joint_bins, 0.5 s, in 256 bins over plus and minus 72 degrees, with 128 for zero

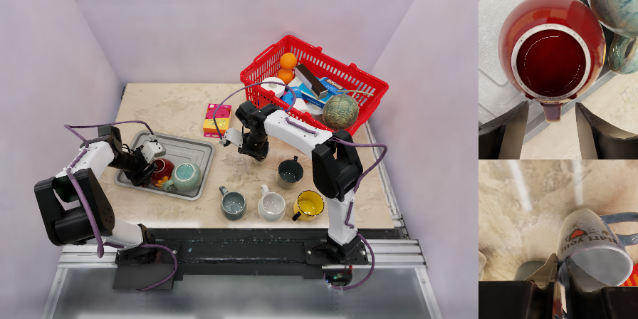R joints 37 119 97 -59 -5 -43, 327 -64 75, 4 15 -99, 98 -17 2, 8. L joints 18 86 51 -47 23 70, 259 350 61, 23 -34 -91, -81 -59 2, 52. Camera -108 11 855, 48 0 -88, 0 -100 0

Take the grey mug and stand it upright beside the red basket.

128 128 128 128 128 128 0 128 128 127 129 128 128 151
